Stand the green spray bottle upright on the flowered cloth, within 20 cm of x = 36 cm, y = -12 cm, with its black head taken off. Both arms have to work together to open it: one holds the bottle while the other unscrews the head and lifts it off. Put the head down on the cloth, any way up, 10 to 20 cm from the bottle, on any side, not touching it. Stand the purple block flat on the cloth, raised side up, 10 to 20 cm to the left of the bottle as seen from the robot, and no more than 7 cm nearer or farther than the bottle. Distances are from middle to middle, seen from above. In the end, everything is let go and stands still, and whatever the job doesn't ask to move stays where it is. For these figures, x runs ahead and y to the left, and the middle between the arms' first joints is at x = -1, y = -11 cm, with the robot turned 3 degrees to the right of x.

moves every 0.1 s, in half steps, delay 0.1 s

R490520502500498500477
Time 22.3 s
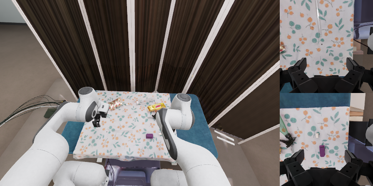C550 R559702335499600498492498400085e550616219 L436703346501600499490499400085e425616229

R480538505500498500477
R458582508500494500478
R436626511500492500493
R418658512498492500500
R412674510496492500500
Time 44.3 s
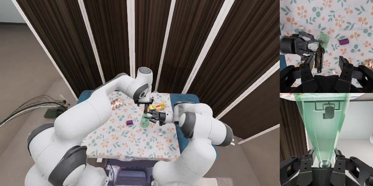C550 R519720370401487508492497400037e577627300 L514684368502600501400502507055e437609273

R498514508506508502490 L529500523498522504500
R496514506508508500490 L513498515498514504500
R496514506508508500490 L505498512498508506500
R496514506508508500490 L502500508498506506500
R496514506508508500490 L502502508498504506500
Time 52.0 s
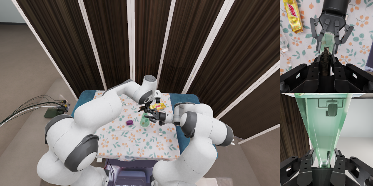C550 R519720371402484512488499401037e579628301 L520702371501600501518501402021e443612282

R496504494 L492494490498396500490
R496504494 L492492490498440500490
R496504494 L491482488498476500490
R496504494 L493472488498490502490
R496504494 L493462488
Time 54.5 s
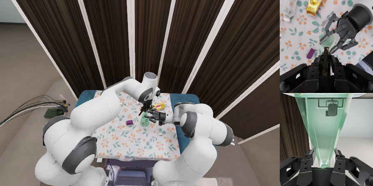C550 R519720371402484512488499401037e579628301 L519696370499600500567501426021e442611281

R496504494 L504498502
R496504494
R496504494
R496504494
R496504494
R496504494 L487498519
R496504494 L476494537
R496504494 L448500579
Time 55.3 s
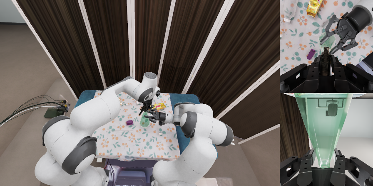C550 R519720371402484512488499401037e579628301 L519696371499600501567501426021e442611281

R496504494 L425504616
R496504494 L416536636
R496504494 L421570644
R496504494 L448620621
R496504494 L472658595496506500490
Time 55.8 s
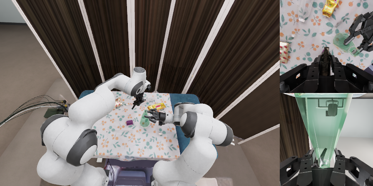C550 R519720371402484512488499401037e579628301 L503699387501600502568501427021e441612286

R496504494 L495682566494506502490
R496504494 L504692542496506502490
R496504494 L505690526496504502490
R496504494 L503682518
R496504494 L501664514
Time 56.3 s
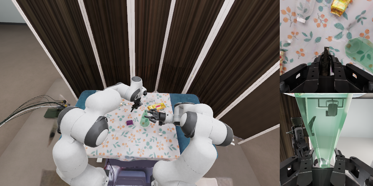C550 R519720371402484512488500401037e579628301 L501731396501600500568500427021e447619300

R496504494 L501650516
R496504494 L501630516
R496504494 L501618518500506502490
R496504494 L501598518500506504490
R496504494 L501586516500506504490
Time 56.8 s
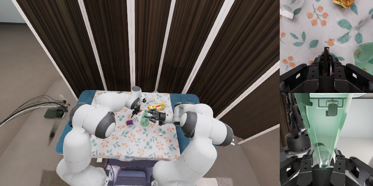C550 R519720371402484512488500401037e579628301 L501755396502600500568499427021e451627310

R496504494 L499566516500506504490
R496504494 L501550518500506504490
R496504494 L501534518500506504490
R496504494 L503524518502506504490
R496504494 L503520518502506504490
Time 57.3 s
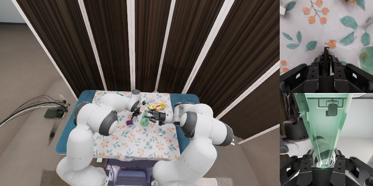C550 R519720371402484512488500401037e579628301 L500763395502600499569498427021e453630314

R496504494 L503518518502506504490
R496504494 L503520516500506504490
R496504494 L501520516500506504490
R496504494 L503518516
R496504494 L505516516
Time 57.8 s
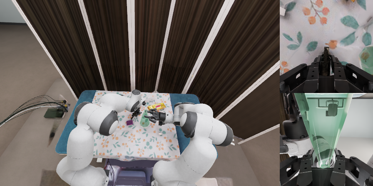C550 R519720371402484512488500401037e579628301 L500764396501600500567500426021e453631314

R496504494 L505510514
R496504494 L504504510
R496504494 L502504508
R496504494 L502504506
R496504494 L502504504
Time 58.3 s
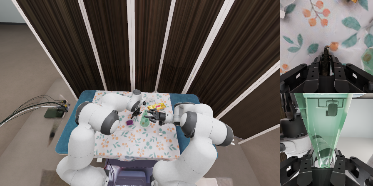C550 R519720371402484512488500401037e579628301 L500765397500600500566500425021e454632315

R496504494 L500504504
R496504494 L500504504
R496504494500500498538 L500504504500500500534
R496504494500500498538 L500504504500500500534
R496504494500500498538 L500504504500500500534
R496498492500500500530 L500504500500500500524
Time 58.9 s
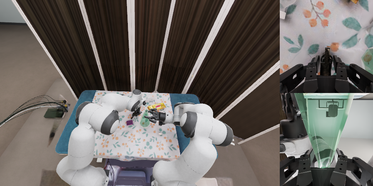C550 R519721372402486512488500401050e579628301 L500765398500600500566500425037e454632316

R496490492500498504519 L500500498500500500512
R496488494500498504508 L500496496
R498488496 L500492496
R500488498 L500492496
R502490498 L498492496
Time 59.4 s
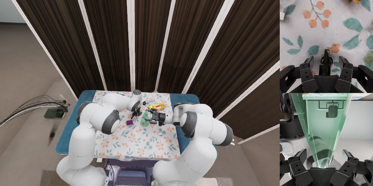C550 R518721371402486512488500401075e579628301 L501766398500600500566500425055e454633317

R502492500 L498492496
R504494500 L498492496
R504496502 L498492496
R504498502 L498494496
R504498502 L498494496
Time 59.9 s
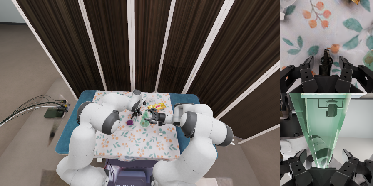C550 R518720370402484511488500401075e579628301 L501766398500600500566500425055e454633316

R504498502 L498496494
R528494499 L496480494
R550490496 L496466494
R594482490 L496424494
R629478482 L494388492
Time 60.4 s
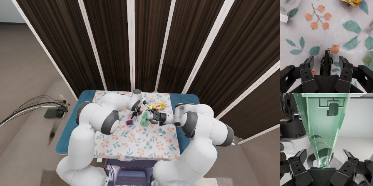C550 R522720371402483513487500401075e580628300 L501763399500600501566501425055e454632315

R623480482498496496500 L488368497
R604484487498496496500 L484362501
R556492491498494496500 L484390503
R518498493498490494500 L488424505
R496502494498488494500 L494466502
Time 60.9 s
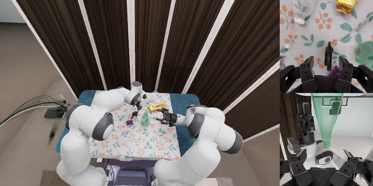C550 R542716369403483517483501401075e585628296 L499740400499600502566502425055e449623306

R490504494498488494500 L498494502494500498500
R490504494498490496500 L502508500494500498500
R492504494498490496500 L502510500494500498500
R494504498498492496500 L502510500494500498500
R496502500498494496500 L502510500494500498500
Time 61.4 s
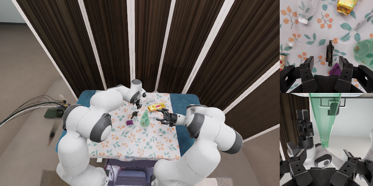C550 R541716368402484514486500401075e585628296 L499737400499600503566503425055e448622304

L504510502494500496500
L506508504
L508508506
R502504500 L508506506
R502504500 L508504504
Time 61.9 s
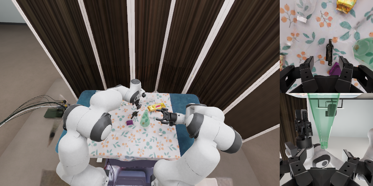C550 R541716368402485511489500401075e585628296 L498738400500600500566500425055e448622305

R502504500 L506500502
R502504500
R502504500
hold
hold
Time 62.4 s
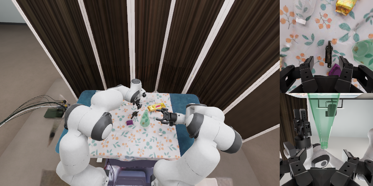C550 R541716368402485511489500401075e585628296 L499738400501600500566499425055e448623306

hold
hold
hold
hold
hold
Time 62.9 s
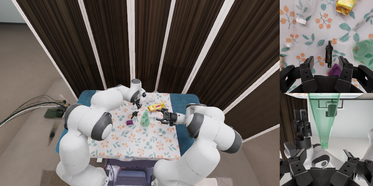C550 R541716368402485512488500401075e585628296 L499738401501600500566499425055e448623306

hold
hold
hold
hold
hold
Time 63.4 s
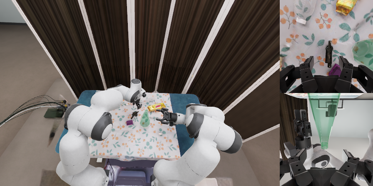C550 R541716368402485512488500401075e585628296 L499738401501600500566499425055e448623306

done
